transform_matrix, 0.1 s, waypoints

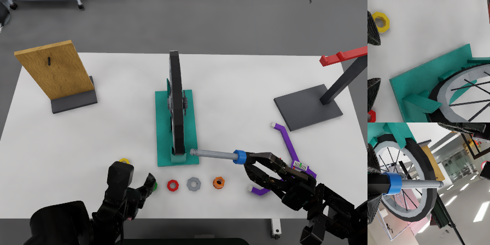R 375 -157 174, 53 85 7, 36 -30 88, 28. L 366 134 58, 69 -17 -71, -25 -97 0, 47. Camera 154 26 861, 43 -2 -90, 1 -100 3
right matrix: -0.769 0.360 0.528 0.375 0.440 -0.301 0.846 -0.157 0.463 0.883 0.074 0.174; gripper: 0.028
left matrix: 0.684 -0.246 0.687 0.366 -0.173 -0.969 -0.175 0.134 0.709 0.001 -0.706 0.058; gripper: 0.047

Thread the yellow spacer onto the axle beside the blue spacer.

right matrix: -0.770 0.362 0.526 0.375 0.437 -0.301 0.848 -0.157 0.465 0.882 0.073 0.175; gripper: 0.000
left matrix: 0.687 -0.235 0.687 0.389 -0.175 -0.972 -0.158 0.196 0.705 -0.012 -0.709 0.056; gripper: 0.048
